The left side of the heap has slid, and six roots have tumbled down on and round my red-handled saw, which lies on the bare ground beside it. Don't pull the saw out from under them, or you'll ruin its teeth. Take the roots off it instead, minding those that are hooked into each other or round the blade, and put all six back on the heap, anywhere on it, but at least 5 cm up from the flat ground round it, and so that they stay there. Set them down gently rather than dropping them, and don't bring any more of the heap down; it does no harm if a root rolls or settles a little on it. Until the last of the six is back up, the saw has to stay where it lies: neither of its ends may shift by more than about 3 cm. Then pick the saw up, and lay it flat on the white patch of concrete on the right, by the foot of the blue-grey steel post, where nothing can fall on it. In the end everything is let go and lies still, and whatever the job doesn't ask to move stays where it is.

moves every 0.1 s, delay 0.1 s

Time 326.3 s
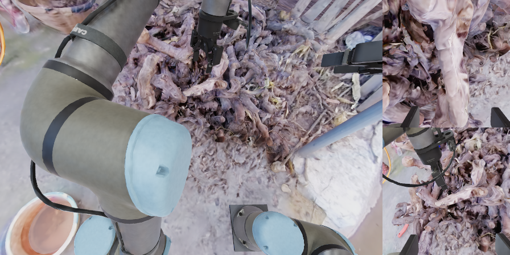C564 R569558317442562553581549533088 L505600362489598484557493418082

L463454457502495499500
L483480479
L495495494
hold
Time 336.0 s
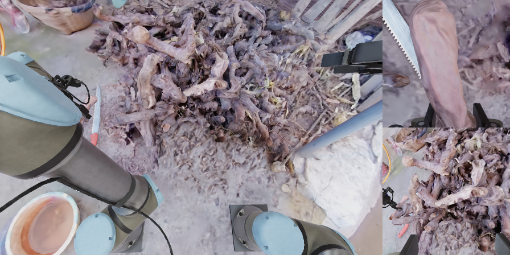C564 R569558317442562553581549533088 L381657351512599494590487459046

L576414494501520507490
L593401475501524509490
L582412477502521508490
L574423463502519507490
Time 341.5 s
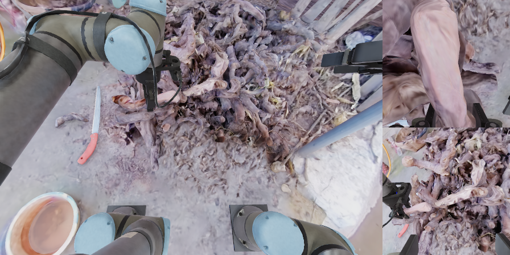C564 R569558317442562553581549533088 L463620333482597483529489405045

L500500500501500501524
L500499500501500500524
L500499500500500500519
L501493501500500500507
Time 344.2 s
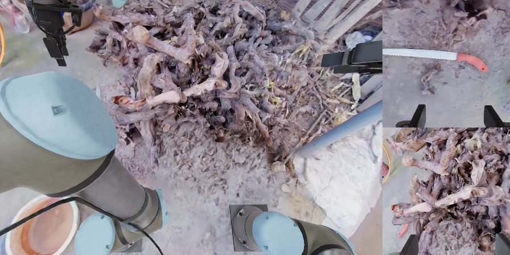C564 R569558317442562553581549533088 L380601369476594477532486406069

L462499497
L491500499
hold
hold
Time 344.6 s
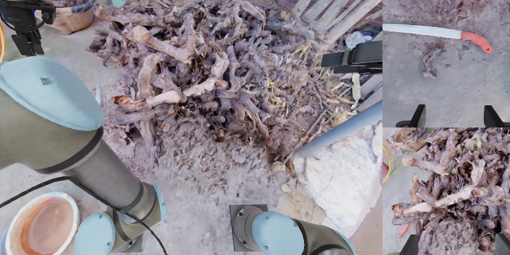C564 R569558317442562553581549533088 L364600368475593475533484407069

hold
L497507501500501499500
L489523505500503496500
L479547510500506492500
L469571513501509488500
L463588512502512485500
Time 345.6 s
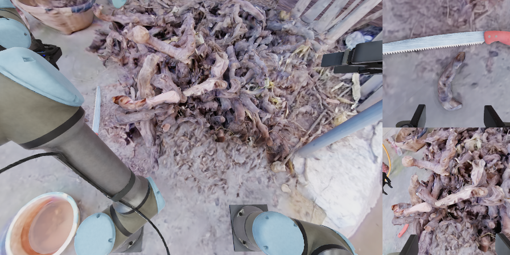C564 R569558317442562553581549533088 L343652373497599485502485401069

L473591489508514488500
L479577487508513491500
L486558488506510494500
L492536491504506496500
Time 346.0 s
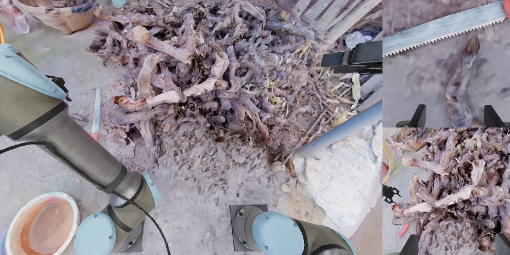C564 R569558317442562553581549533088 L335679370507600493486494401069

L497516496502502498500
L499504499
hold
hold
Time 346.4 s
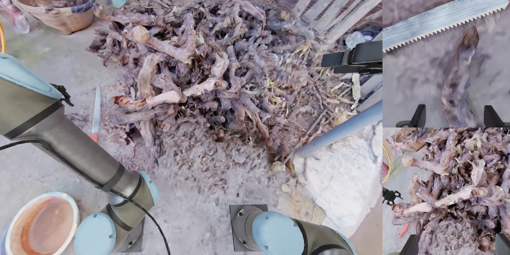C564 R569558317442562553581549533088 L333685368509599496482497402069

hold
L501506499
L501510499
L501513499
L501511499
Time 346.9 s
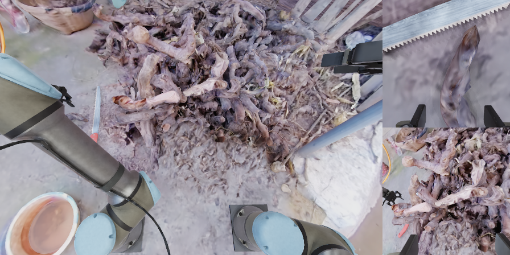C564 R569558317442562553581549533088 L334688368509599495482497402069

L502510499
L501509500
L501507500
L501507500
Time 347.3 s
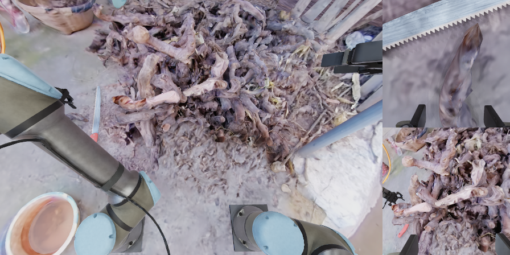C564 R569558317442562553581549533088 L334691368509599495482497402069

L501506500
L501507500
L501506500
L501505500
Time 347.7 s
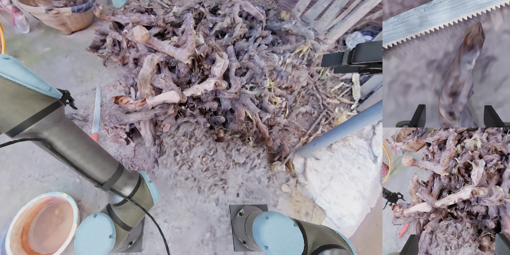C564 R569558317442562553581549533088 L334693368509599495482497402069

L501505500
L501504500
L501504500
L501504500
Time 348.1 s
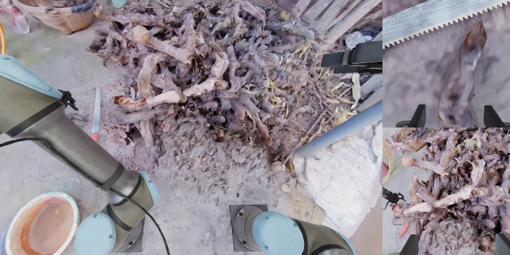C564 R569558317442562553581549533088 L334694368509599495482497402069

L501504500
L501504500
L501503500
L501503500
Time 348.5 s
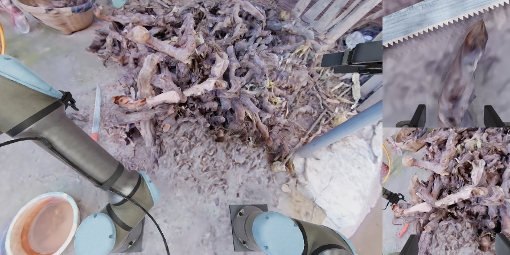C564 R569558317442562553581549533088 L334696368509599495482497402069

L501503500
L501504500
L501504500
L501503500
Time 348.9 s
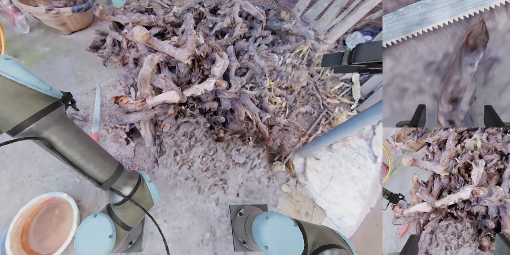C564 R569558317442562553581549533088 L334697368509599495482497402069

L501503500
L501503500
L501502500
hold
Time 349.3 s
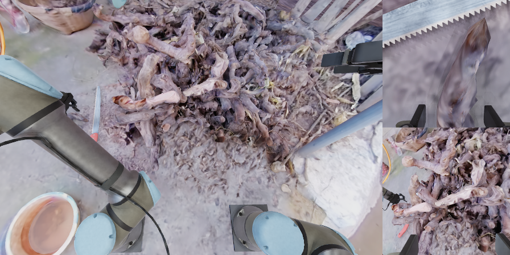C564 R569558317442562553581549533088 L335698367509599495482497402069

hold
hold
L500500500500501500460
L500500500500501500460
L500500500500500500460
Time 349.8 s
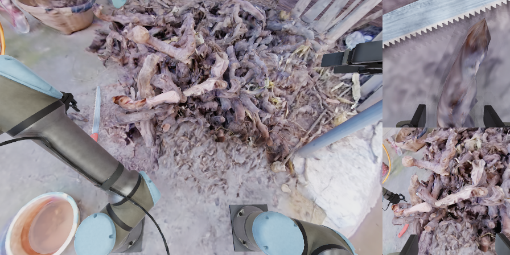C564 R569558317442562553581549533088 L335698367509599495482497402054

L500500500500500500460
L500499500500500500460
L500499500500500500460
L500499500500500500460
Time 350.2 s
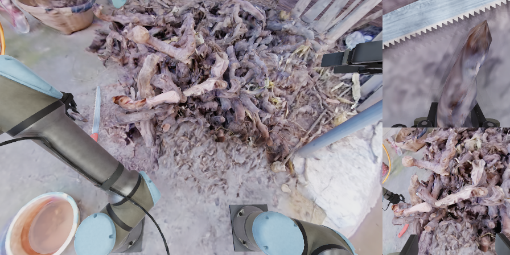C564 R569558317442562553581549533088 L335698368509599495482497402041

hold
L502493500501501500490
L503487500502500499490
L504483500503501499490
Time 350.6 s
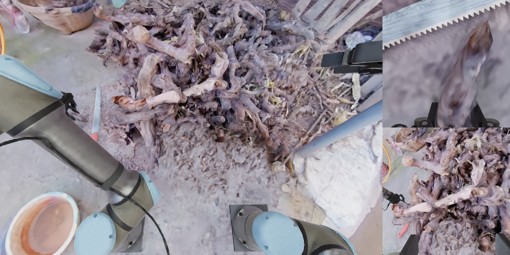C564 R569558317442562553581549533088 L336696368510599496481498402041

L504483500
L504483499502501500490
L503487500
L502487500
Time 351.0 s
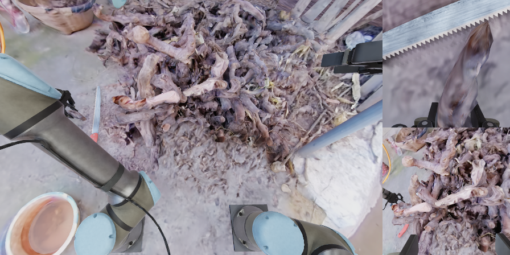C564 R569558317442562553581549533088 L337691367510599498481500402041

L500486500
L499482500500501500490
L499482500
L500482500
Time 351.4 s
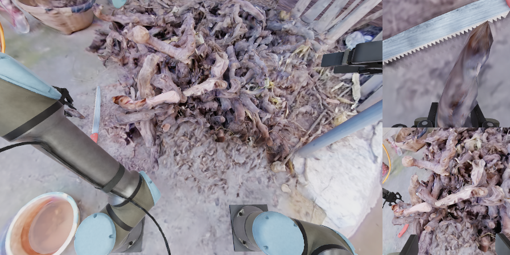C564 R569558317442562553581549533088 L337686367511599498480501402041

L500485500
L499490500
L499496501
L499498501
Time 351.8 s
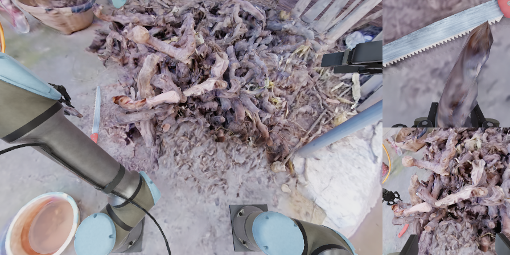C564 R569558317442562553581549533088 L338682367511599498480501402041

L499498501
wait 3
L507491503
L528471512
L559443522499498502490
L591418526499497503490
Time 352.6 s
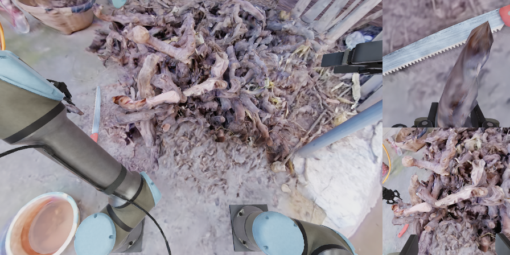C564 R569558317442562553581549533088 L344676370511599498480500402041

L616400520500496504490
L580433509501498502490
L589431499501497502490
L605423486500497503490
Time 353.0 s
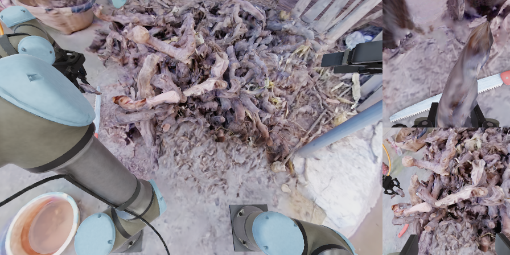C564 R569558317442562553581549533088 L378646376507600499484500401041

L592432486500497503490
L585439474501497502490
L588440463501497502490
L608425448502497502490
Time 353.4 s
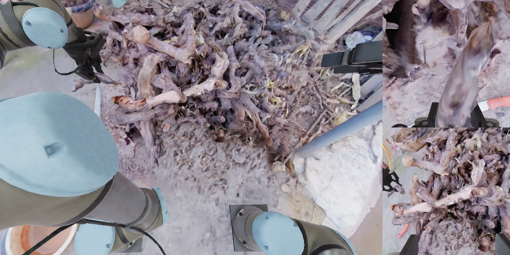C564 R569558317442562553581549533088 L412621369504600500488500401040

L579446452502497502490
L548468467
L520488485
L504498496
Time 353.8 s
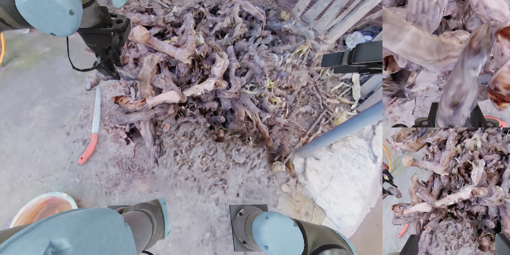C564 R569558317442562553581549533088 L439602354501600502491502400040

hold
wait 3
L508501501
L530502501499499503490
L558504501499497506490
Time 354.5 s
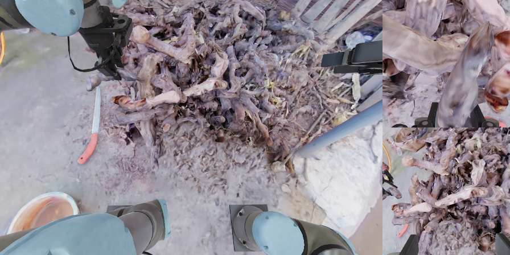C564 R569558317442562553581549533088 L441602353501600502491502400040

L578505498500496509490
L583504494502496509490
L575503490503497508490
L552502491503498505490
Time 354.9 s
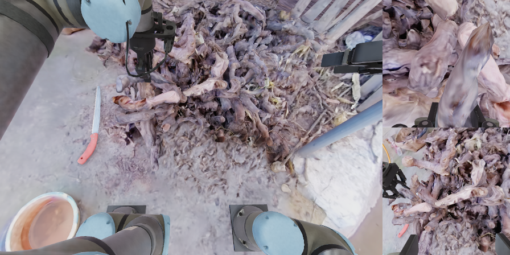C564 R569558317442562553581549533088 L468603352491600502495502400040

L524502496
L506501500
hold
hold
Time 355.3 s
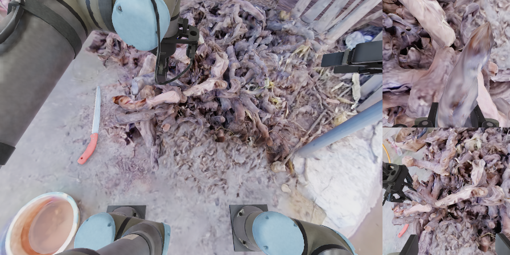C564 R569558317442562553581549533088 L477603350487599504497504400040

hold
L500504501
L500507501
L500510500
L500509500
L500508499
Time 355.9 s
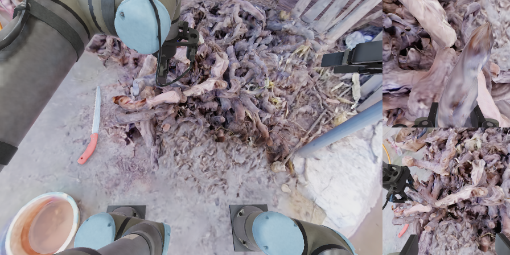C564 R569558317442562553581549533088 L478606350487599504497504400040

L500507500
L500507499
L500506500
L500506499
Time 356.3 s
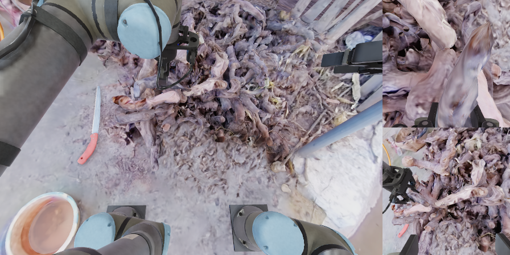C564 R569558317442562553581549533088 L478608350487599504497504400040

L500505500
L500505500
L500504500
L500504499
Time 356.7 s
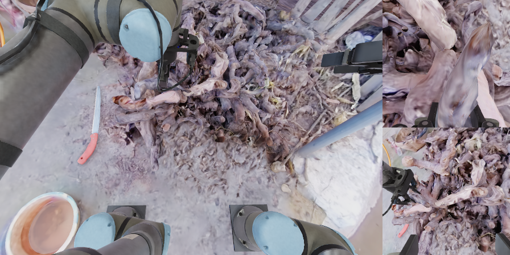C564 R569558317442562553581549533088 L478610350487599505497504400040

L500504499499499500490
L500503500
L500503500
L500503500
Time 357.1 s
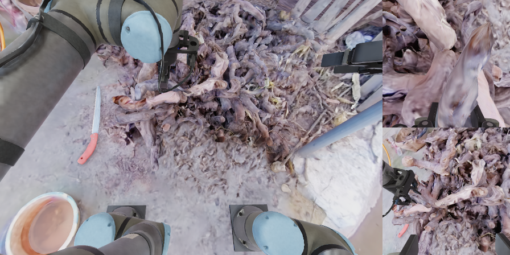C564 R569558317442562553581549533088 L478611350487599504497503400040

L500503500
L500504500
L500503500
L500504499
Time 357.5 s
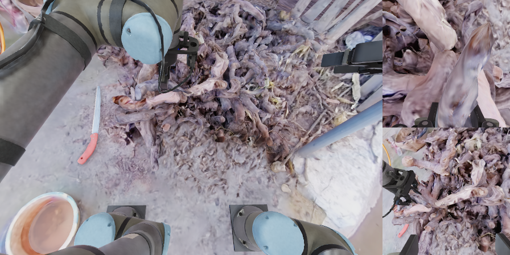C564 R569558317442562553581549533088 L478611350487599504497504400040

L500504499
L500503499
hold
hold
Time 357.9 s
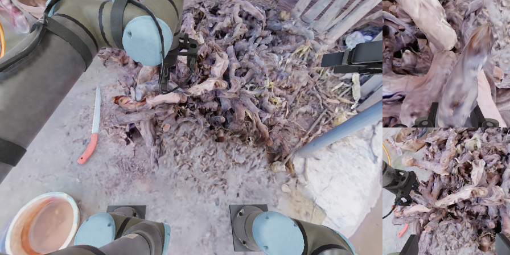C564 R569558317442562553581549533088 L478612350487599504497503400040

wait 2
L500501500500500500524
L500500500500500500524
L500500500500500500524
L500500500500500500519
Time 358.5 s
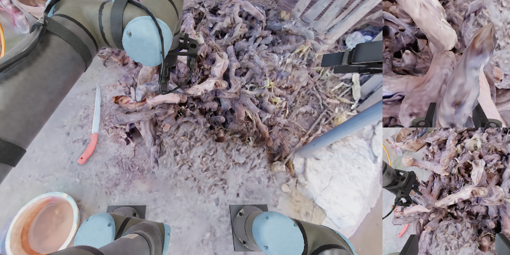C564 R569558317442562553581549533088 L478612350488599504497504400051

L500494500500500500507
L501488500
L502483500
L503483499
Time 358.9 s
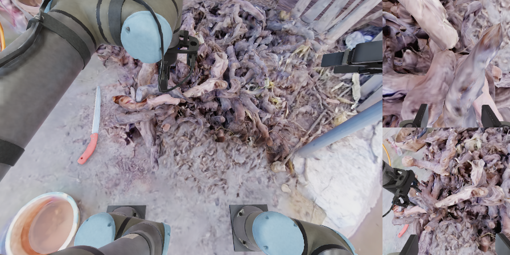C564 R569558317442562553581549533088 L478610350488599504498503400064

L503484499
L502484499
L501490500
L501495500
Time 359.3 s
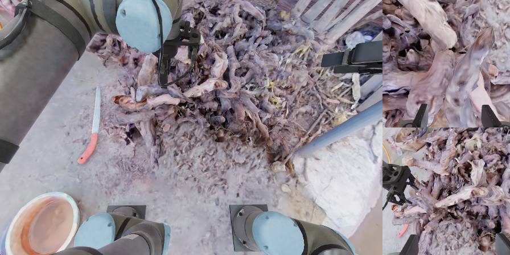C564 R569558317442562553581549533088 L478604350488599504498503400064

hold
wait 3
L493498498500498500500
L472495489501491500500
L445491476503482500500
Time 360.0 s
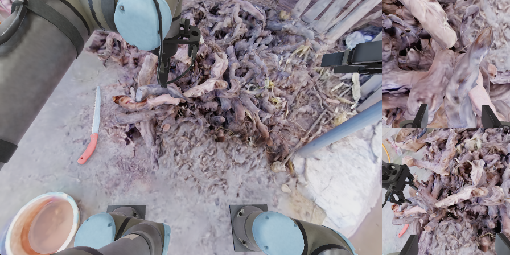C564 R569558317442562553581549533088 L476603349487599503501504400064

L422489459505474500500
L411492443506468501500
L410498429506463501500
L419506420506460502500
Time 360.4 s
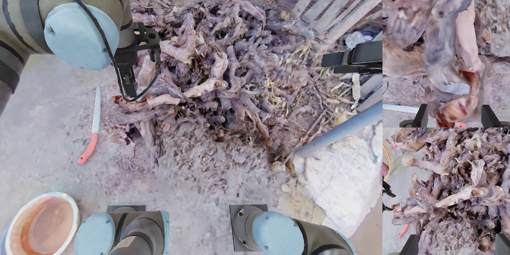C564 R569558317442562553581549533088 L449600333485599505533509406064

L431514416507459502500
L446522417507461502500
L460526425506464502500
L474527438505469502500
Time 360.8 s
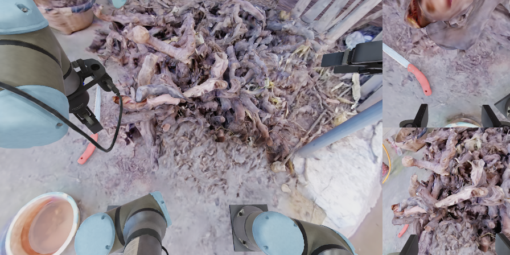C564 R569558317442562553581549533088 L423607300480598504578518440064

L484524455503476502500
L492517472502485502500
L497508488501493501500
L499502497
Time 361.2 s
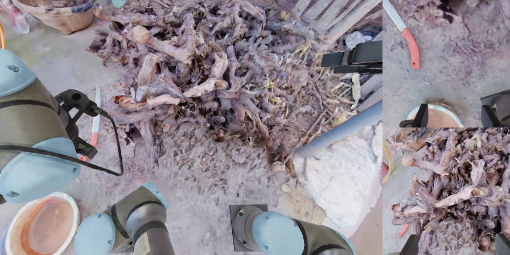C564 R569558317442562553581549533088 L419614288477597502588522459064

hold
hold
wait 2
L498501499500499500500
L492501496500496500500
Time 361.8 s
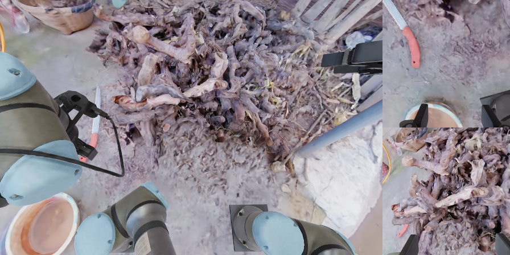C564 R569558317442562553581549533088 L418614288477597503589522460064

L483502492499491499500
L475504488499486499500
L468505483499481499500
L464506477499478499500
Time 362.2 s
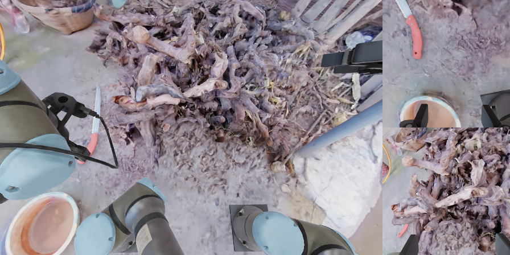C564 R569558317442562553581549533088 L412615285478598499594521471064

L461506471499475499500
L462508466499473499500
L463508462499471499500
L466508458500471499500
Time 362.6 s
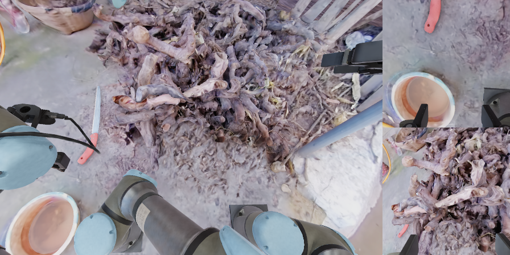C564 R569558317442562553581549533088 L397617274481598491598520503064

L470508455500471498500
L475508454500472498500
L480507455499473498500
L486507458500476499500
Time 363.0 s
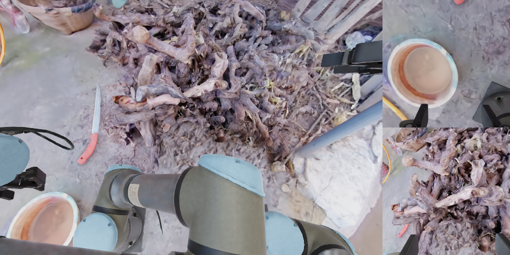C564 R569558317442562553581549533088 L386620258487598485591518538064

L491506463500479499500
L494505470500483499500
L496503477500487499500
L498503486500492499500
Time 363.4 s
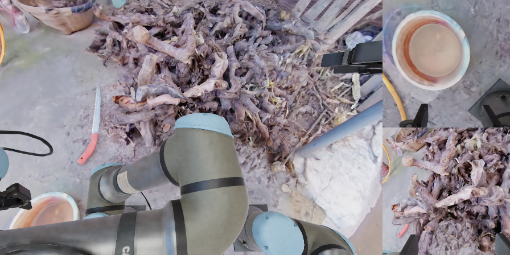C564 R569558317442562553581549533088 L383622245493598482578517560064

L500502494500496500500
hold
hold
hold
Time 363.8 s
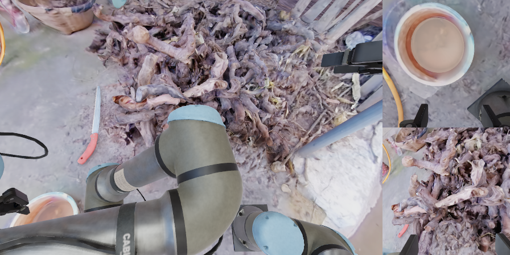C564 R569558317442562553581549533088 L382623242494598482575517564064

hold
L496498497500499500500
L486493490501495499500
L471486477502489499500
L456482462503483499500
L446480444504478500500
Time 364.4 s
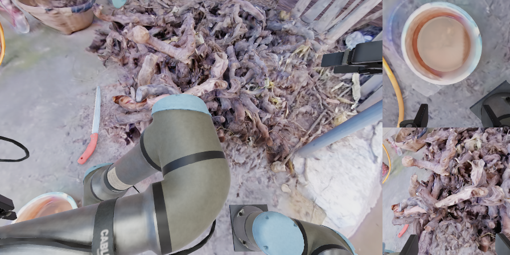C564 R569558317442562553581549533088 L374619235497598483567515573064

L440481425505474500500
L440485404505471501500
L445492384505469501500
L457500368506468501500
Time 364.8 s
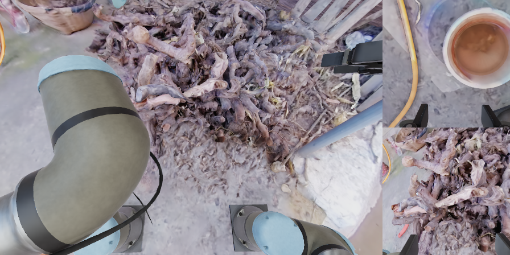C564 R569558317442562553581549533088 L354613207501599488542510590064

L474508357506469501500
L492516354505470502500
L509522358504472502500
L522525371504475503500
